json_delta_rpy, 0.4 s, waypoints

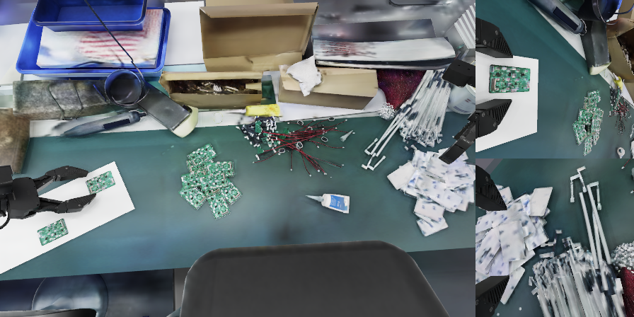R 310 -525 77, -35 5 -94, 60 -76 -26, 91. L 293 417 22, 28 -69 -67, -92 -39 2, 62. Camera 140 29 777, 26 -2 -97, -6 -100 0

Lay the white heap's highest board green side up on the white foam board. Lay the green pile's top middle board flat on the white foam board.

{"right": {"position": {"x": 0.1, "y": -0.7, "z": 0.3}, "rotation": {"roll": -0.1, "pitch": 0.0, "yaw": 0.0}, "grip": 0.85}, "left": {"position": {"x": 1.6, "y": -3.1, "z": 18.3}, "rotation": {"roll": -0.2, "pitch": 0.0, "yaw": -0.1}, "grip": 0.59}}
